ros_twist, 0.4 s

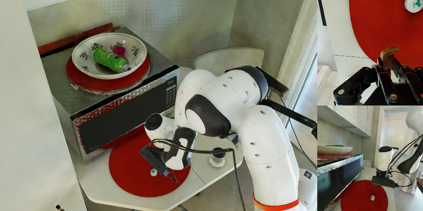R 503 -18 79, 4 -36 -93, 99 14 -1, 24. Camera -172 501 1237, 60 -38 -70, -53 -85 0

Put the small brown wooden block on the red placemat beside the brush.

twist: {linear: {x: -0.064, y: 0.036, z: -0.032}, angular: {x: 0.04, y: 0.00, z: -0.05}}
gripper: {position: 0.000}
